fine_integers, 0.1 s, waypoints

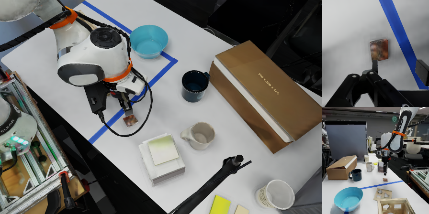R 354 -159 95, -1 0 -100, 25 97 0, 62. Camera 219 -544 842, 28 36 -89, 79 -61 0
35400,-15928,9547,-3967,-31095,56,6189

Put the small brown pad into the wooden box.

35808,-18121,6523,-3416,-31184,-29,6152
